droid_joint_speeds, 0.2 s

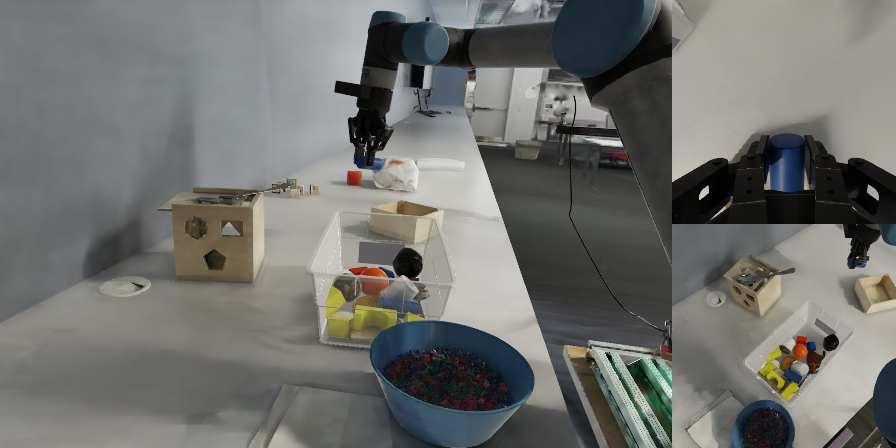R joints -224 -57 56 -94 -85 -95, 640 -405 194, 11 2 -99, 77 -63 7, 26. Camera 441 615 350, 23 -93 -29, -97 -26 5

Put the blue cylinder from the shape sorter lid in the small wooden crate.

[-0.27, 0.03, 0.15, -0.09, -0.23, -0.69, 1.00]
